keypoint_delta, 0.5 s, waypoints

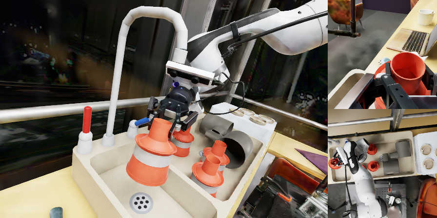R 34 171 335, -31 30 -90, -95 -1 32, 47. Camera 428, 8 34 94, 97 -23 0

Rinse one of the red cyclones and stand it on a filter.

R499490499466498512543499485
